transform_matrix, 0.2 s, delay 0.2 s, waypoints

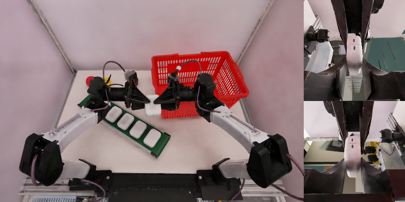R 213 -16 342, -3 100 0, 1 0 -100, 27. L 224 20 342, 0 -100 2, -2 2 100, 27. Camera -140 -8 872, 56 2 -83, 0 -100 -2
right matrix: 0.999 0.006 -0.033 0.213 0.033 0.000 0.999 -0.016 0.006 -1.000 0.000 0.342; gripper: 0.027
left matrix: 1.000 -0.022 -0.002 0.224 -0.001 0.016 -1.000 0.020 0.023 1.000 0.016 0.342; gripper: 0.027

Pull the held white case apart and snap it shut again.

right matrix: 0.999 0.002 -0.033 0.213 0.033 -0.006 0.999 -0.015 0.002 -1.000 -0.006 0.338; gripper: 0.000
left matrix: 1.000 -0.011 0.013 0.224 0.014 0.016 -1.000 0.018 0.010 1.000 0.016 0.340; gripper: 0.054
